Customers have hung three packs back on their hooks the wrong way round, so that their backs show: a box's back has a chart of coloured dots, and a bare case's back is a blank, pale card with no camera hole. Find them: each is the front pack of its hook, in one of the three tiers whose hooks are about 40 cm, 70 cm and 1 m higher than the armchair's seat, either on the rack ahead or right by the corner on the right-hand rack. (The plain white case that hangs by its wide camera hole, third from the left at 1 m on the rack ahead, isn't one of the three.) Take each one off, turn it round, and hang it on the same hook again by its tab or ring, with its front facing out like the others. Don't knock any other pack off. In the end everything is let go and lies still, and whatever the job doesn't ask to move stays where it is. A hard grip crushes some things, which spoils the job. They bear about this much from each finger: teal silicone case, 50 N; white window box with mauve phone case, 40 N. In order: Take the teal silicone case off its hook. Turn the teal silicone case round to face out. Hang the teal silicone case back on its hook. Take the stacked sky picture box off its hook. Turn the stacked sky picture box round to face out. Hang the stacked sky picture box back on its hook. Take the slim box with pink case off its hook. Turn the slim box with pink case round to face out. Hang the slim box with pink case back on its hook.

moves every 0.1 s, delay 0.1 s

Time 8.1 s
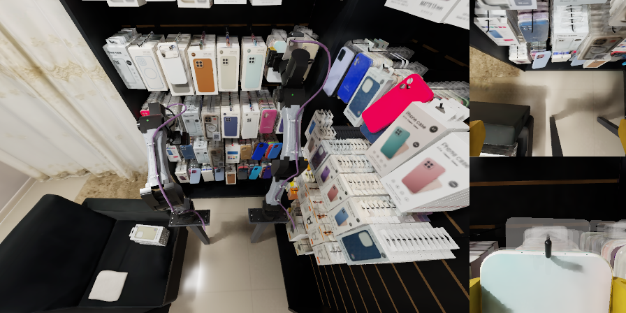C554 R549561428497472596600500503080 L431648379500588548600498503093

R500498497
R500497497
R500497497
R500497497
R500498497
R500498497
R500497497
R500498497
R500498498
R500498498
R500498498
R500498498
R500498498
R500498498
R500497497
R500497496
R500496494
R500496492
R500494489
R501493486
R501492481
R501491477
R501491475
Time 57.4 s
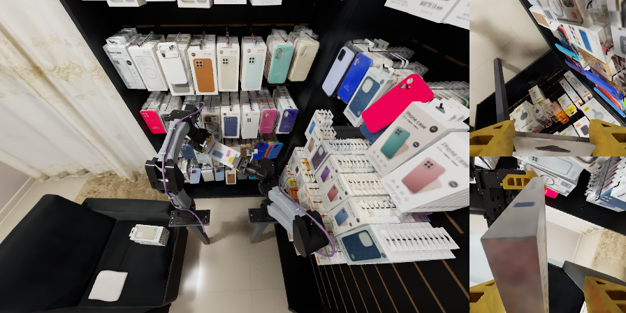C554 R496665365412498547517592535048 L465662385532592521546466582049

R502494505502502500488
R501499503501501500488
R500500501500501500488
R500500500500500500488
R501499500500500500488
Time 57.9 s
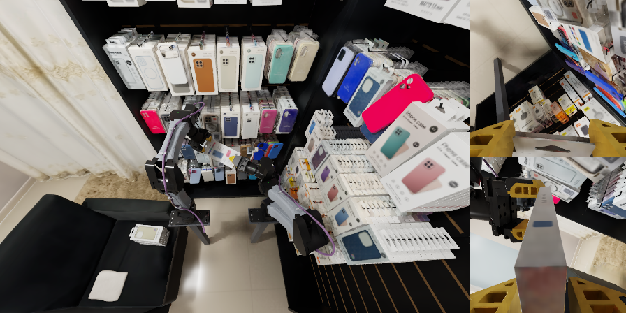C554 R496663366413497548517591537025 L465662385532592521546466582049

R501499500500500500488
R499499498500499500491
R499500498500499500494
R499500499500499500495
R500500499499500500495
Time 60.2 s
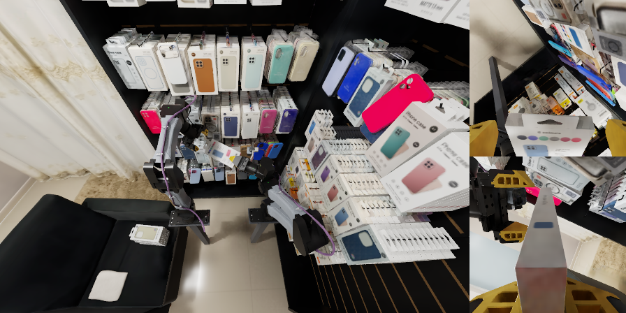C554 R496662366413495549520588543015 L460653385538589524546460579074

R500503500566503463500 L501497495498504496500
R499502499575503459500 L503500496498503497500
R500503500579504456500 L503500496499503497500
R500503499581504455500 L502499497499502498500
R500502499582504455500 L502499497
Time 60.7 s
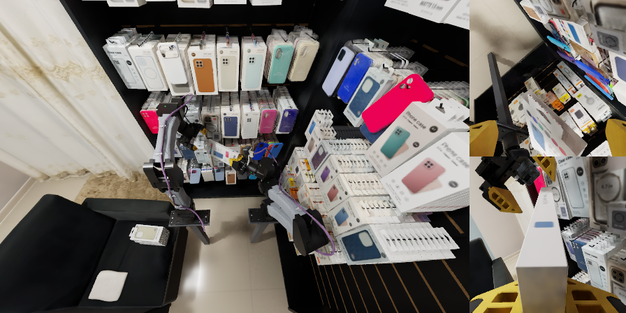C554 R496662366413496548547519586015 L459652384541589522547459578074

R500504500582505455500 L501500498
R500504500582505454500
R500504500582505454500
R500504500582505454500
R499505500579505455500 L501502502501500500500
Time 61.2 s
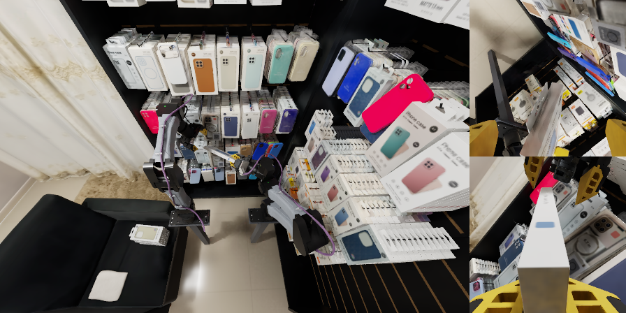C554 R496662366413496549534423554015 L460652384542588521547459578074

R499505500576504457500 L503504503
R499505500564503463500 L505507504
R499505499552502470500 L508511503
R499504498536501479500 L508512502
R499504498523500486500 L508510502
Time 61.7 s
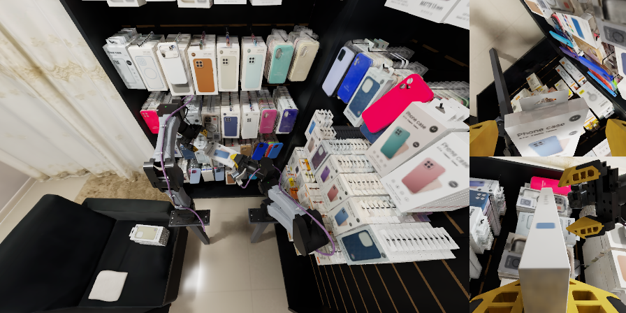C554 R497662366413496549492403478015 L460654383543589519547461579074

R499504498513500491500 L506504503503499500500
R499504498507500494500 L504499503504498500500
R499504498503499496500 L503496502505498500500
R499506499 L503496502505498500500
R499506499 L503496502505498500500
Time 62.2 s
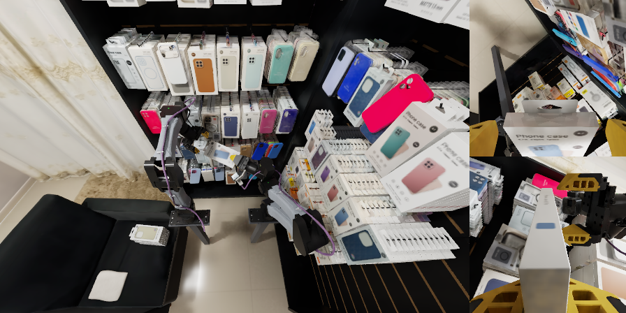C554 R496662366413496549483409463015 L461657384543589517548462579074

R499505499 L503496501504499500500
R499505499 L502496501504499500500
R499505499 L501498501
R499503499
hold
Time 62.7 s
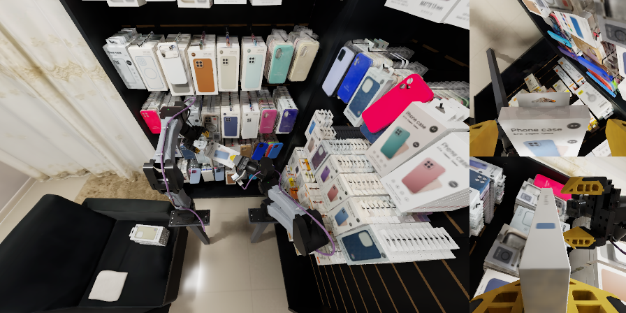C554 R496663366413497549482409463015 L462656384543588521547459578074

hold
hold
hold
R500498499
R500498499
hold
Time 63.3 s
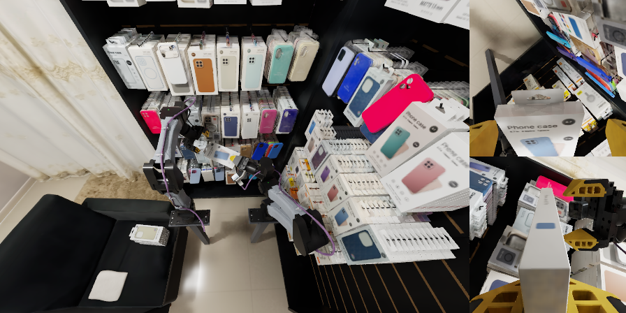C554 R496663366413498549482409464015 L462655384543588521546458578074

hold
hold
L499508501499499500500
L499515503499498499500
L500521504
L502520506500497499500
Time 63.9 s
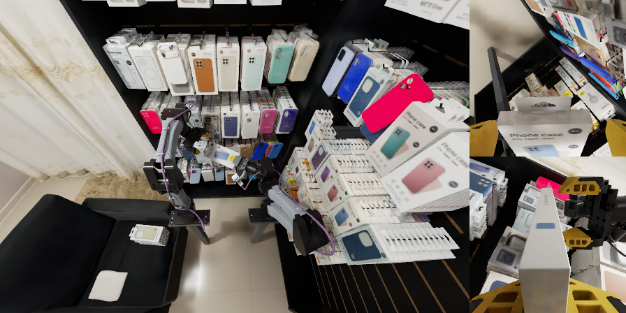C554 R496663366413498549482409464015 L462660384543588519546461580074

L503514506502498499500
L505510505502498499500
L506506504
L506504503
L505502502
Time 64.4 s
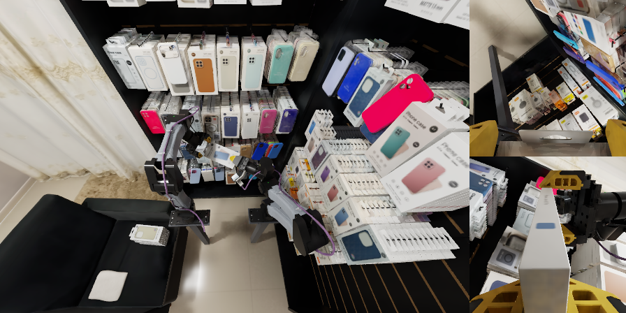C554 R496663366413498549482409464015 L464667384544588517545462581074

L503501502
L502499501501499500494
L502499501501499500494
L501499501501500500488
L500499501501500500492
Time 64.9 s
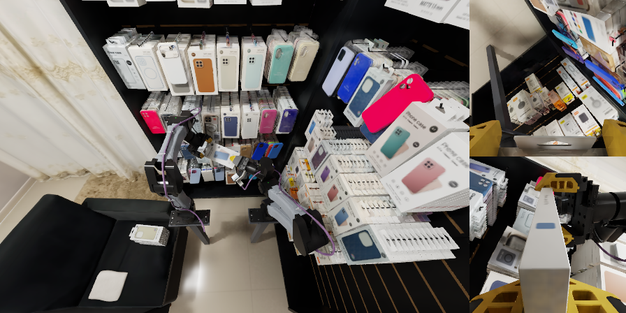C554 R496663366413498549482409464015 L465668384544588518544461581067

L500498501501499500495
hold
hold
hold
hold
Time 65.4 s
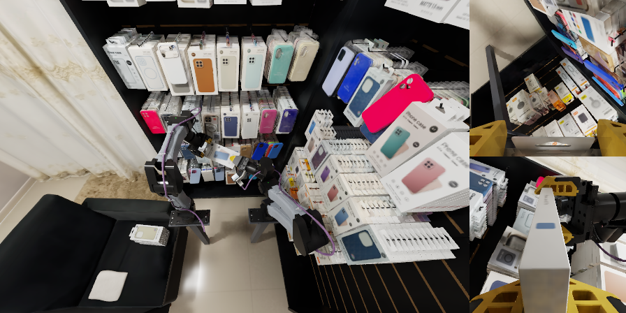C554 R496663366413498549482409464015 L465668384544588519544461581061

hold
hold
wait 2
L499501500500500501494
L499500500500500501494
L499501500500500501488
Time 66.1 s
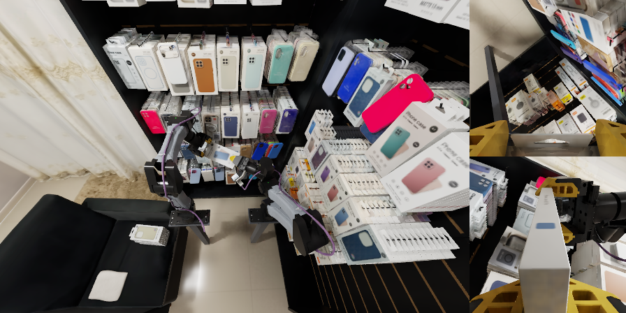C554 R496663366413498549482409464015 L465667384544588519544461581057

L499500500500500501488
L499501500500500501489
L499500500500500500491
L499500500500500500494
L499500500500500500494
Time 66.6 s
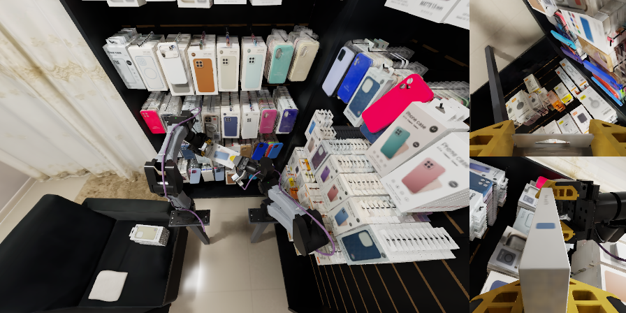C554 R496663366413498549482409464015 L465668384544588519544461581049

L499500500500500500504
hold
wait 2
R500499500501500500533
R500499500501500500533
R500500500500500500520
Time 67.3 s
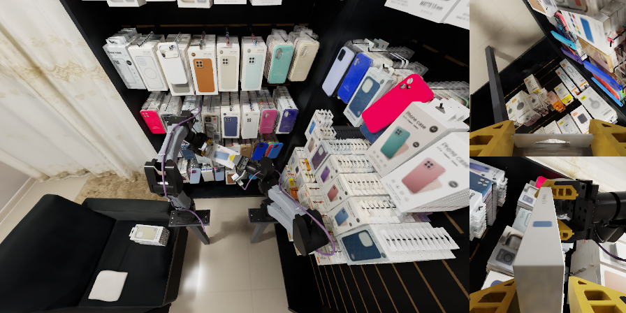C554 R496663366413498549482409464037 L465668384543588519544461581049

R500502500
R500502500
R500502500
R505506493498498500500
R509510486496495499500
R520511480496495499500
R528516476494495499500
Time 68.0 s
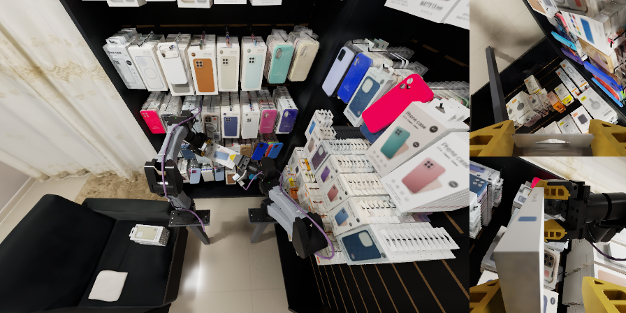C554 R498661364412496547484409461047 L465668384543588519544461581049

R528520480493497499500 L495502502504502503500
R523520483492498499500 L488505505507504507500
R514519492490499501500 L477509509513506512500
R510519500487501502500 L469510514518507516500
R506519508484502505500 L455513518524509522500
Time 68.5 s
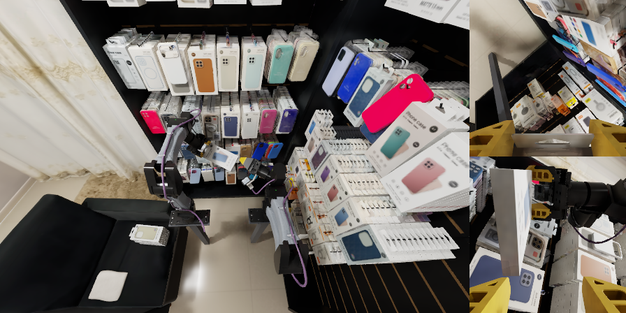C554 R509657359413492549483412456047 L463670384540589522549459577049

R506517514483505507500 L447514521529511527500
R507514523479508511500 L441515523531512530500
R509512531477512514500 L440513525533512531500
R510510539474515518500 L440510529534513532500
R510507543473517521500 L440507531535513532500
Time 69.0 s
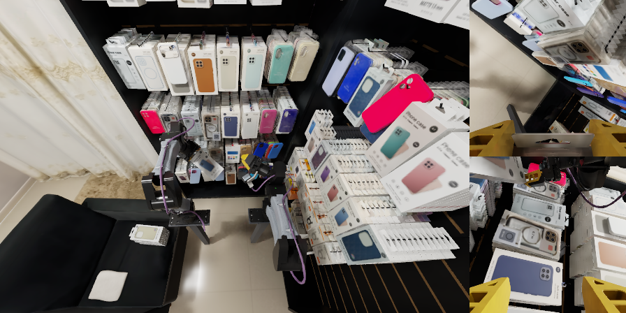C554 R511659364416493555491404475047 L444679386520588543568455559049

R508506544474518523500 L439503533536513533500
R508504544475519524500 L439499534537513534500
R508502543477520525500 L439495535538513536500
R508500543478520526500 L441490537539514536500
R507498542480521527500 L442485538540515537500
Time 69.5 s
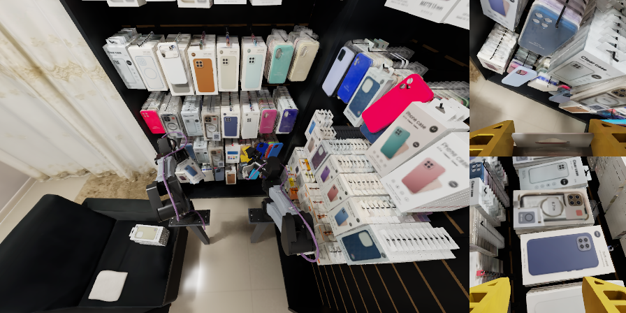C554 R511664378428497569515402511047 L422691390500573568586465537049

R506496540482521528500 L443483539541515537500
R505496538484521528496 L444489540538515536500
R505498537485522529500 L446493539536514536500
R504498534487522530500 L453493542531512531500
R504500532488523531500 L459493543527509527500
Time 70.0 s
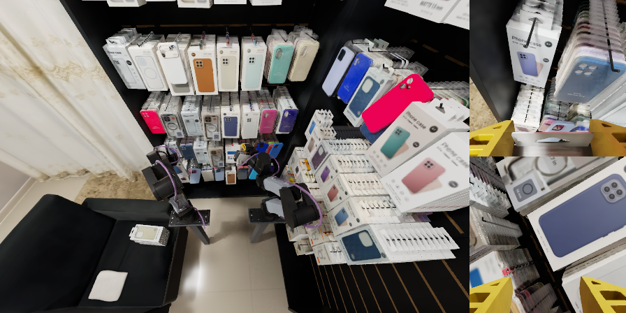C554 R509672392443503582545418534044 L401701399491547588597483519049

R503503529489523532500 L471489542521507520500
R503504527489524533500 L476481542517505516500
R502506524491524534500 L482472537514503513500
R503508521492524535500 L488476531511503510500
R503513517493525535500 L494484523508502507500
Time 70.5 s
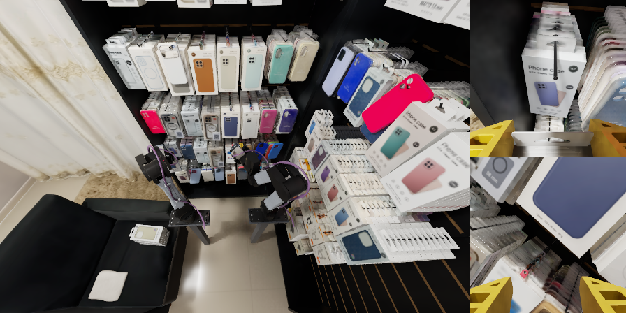C554 R505680401462506592576445535044 L392705410490534594599494512049

R503515514494525535500 L496490520506502505500
R501518511496525535495 L496492517505501505500
R501521510497525534495 L495490516506501505500
R501523509498522529500 L494490514505500505500
R502521509499519525500 L494491512505500505500
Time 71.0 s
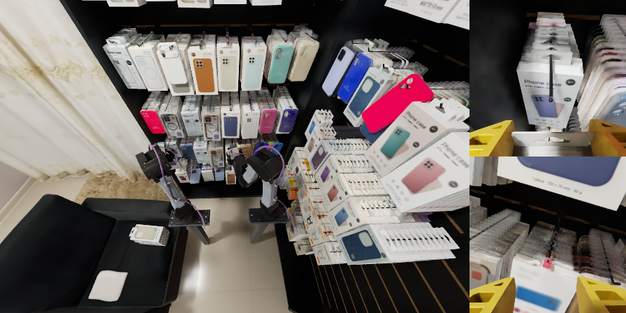C554 R500692406482509598596479519039 L393704413492532594599495510049

R504516512500515519500 L494491511505500505500
R503514516500512514500 L493492511505500505500
R504509517501509509500 L494491511505500505500
R505508517501506505500 L494491509505500504500
R508506513501505502500 L496492505504500504500
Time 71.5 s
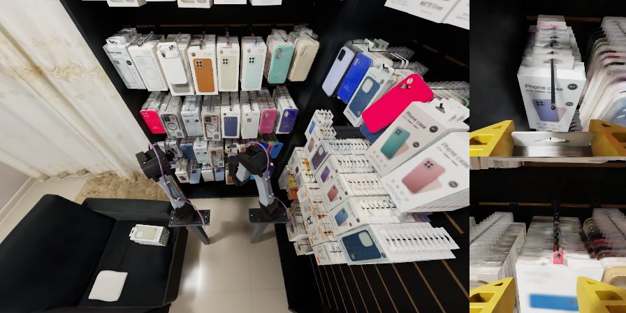C554 R497698412492508599600498508039 L392703415492531595599497510049

R511505512500505501500 L497494503503499503500
R510504507500504500500 L498498501
R507506504
R506508501
R505508500
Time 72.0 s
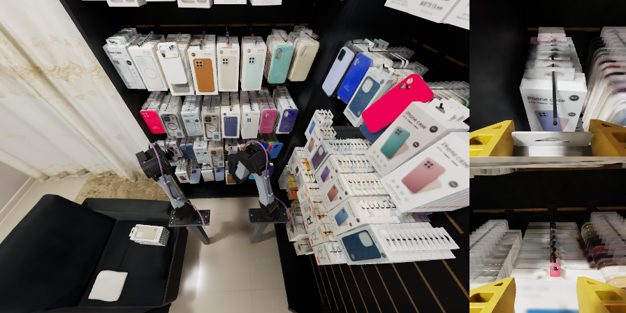C554 R498697415495506600600500505039 L391701416491527596600499509049

R506509500
R506509500
R505508500
R505505500
R504501500
R503499500
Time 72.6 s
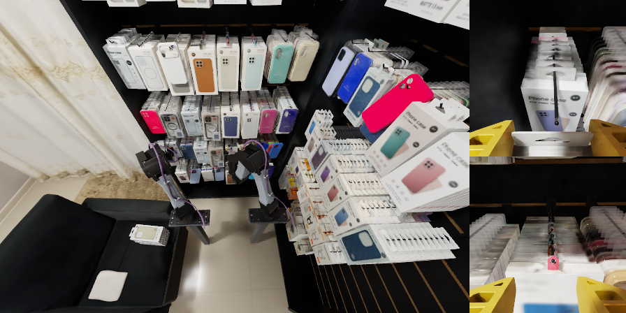C554 R499700415496508600600499505039 L391701416491527596600500510049

R503499499
R502500499
hold
hold
R501502499
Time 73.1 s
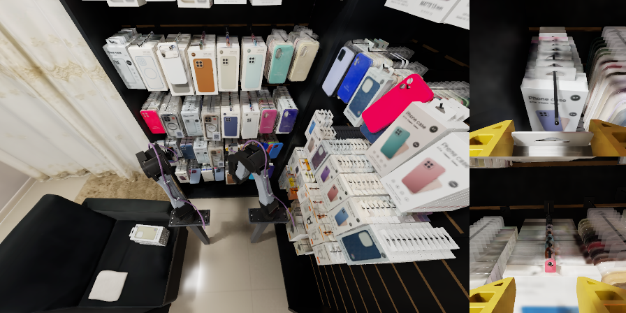C554 R499699416497507600600500504039 L391701416491527596600500510049

R500502499
R500502499
hold
R500502499
R500502499
L501502502
L502502504
L502502507
L500499509
L498497510
L496495510
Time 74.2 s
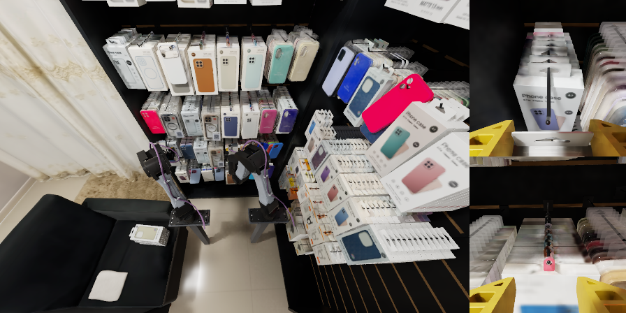C554 R499699415497507600600499503039 L393703418492528596600499509049

L496496509500499500500
L497498508
L497502506498499499500
L498506504496499498500
L498509503495499498500
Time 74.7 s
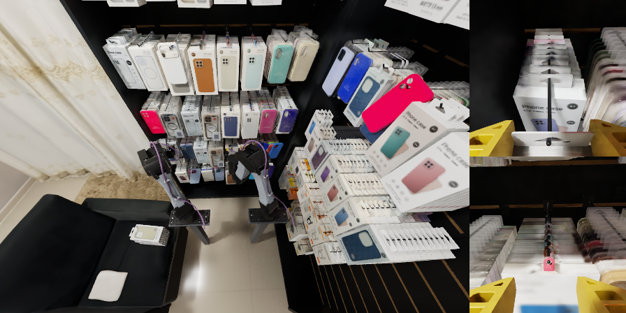C554 R499699415497507600600499503039 L392702420491527596600500509049

L498510503494499498500
L498510503494500498500
L498511502494500499500
L498510503495500499500
L499510504495500499500
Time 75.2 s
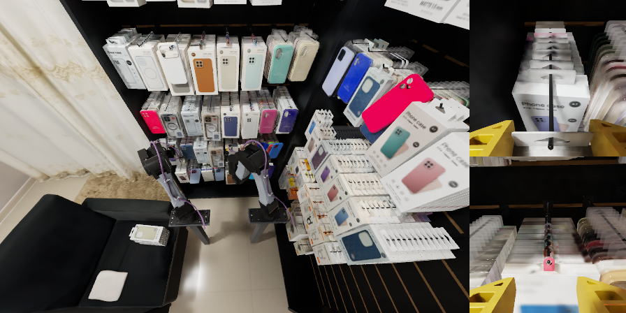C554 R499699415497507600600499503039 L392704422491531595600500510049

L499508509496499498500
L499506513497499498500
L498503516
L498502516
L498501512499500499500
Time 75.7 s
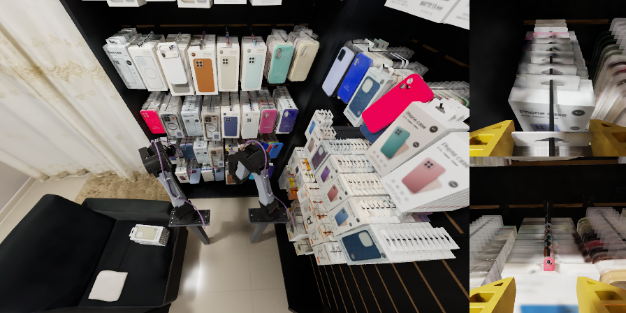C554 R499699415497507600600499503039 L392705426491532594600501510049

L499501508
L498501504
L498501503
L498501502
L499501502
